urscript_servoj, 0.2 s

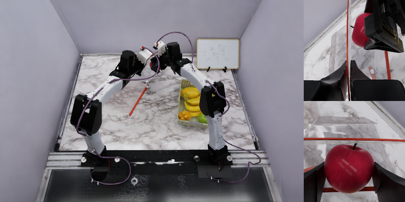R joints 25 128 111 -15 -19 -14, 538 -3 163, 59 63 -50, 74 -67 4, 77. L joints -23 103 79 2 12 19, 487 75 209, 76 -54 -37, -64 -73 -24, 2. Camera -163 41 951, 49 -1 -87, -1 -100 1
servoj([0.4387, 2.2261, 1.9439, -0.2616, -0.3310, -0.2451]) # right
rq_move(43) # right
servoj([-0.4057, 1.7931, 1.3800, 0.0336, 0.2130, 0.3343]) # left
rq_move(250) # left

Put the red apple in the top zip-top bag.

servoj([0.4450, 2.2600, 1.9402, -0.2327, -0.3204, -0.2517]) # right
rq_move(76) # right
servoj([-0.4057, 1.7931, 1.3800, 0.0336, 0.2153, 0.3343]) # left
rq_move(255) # left
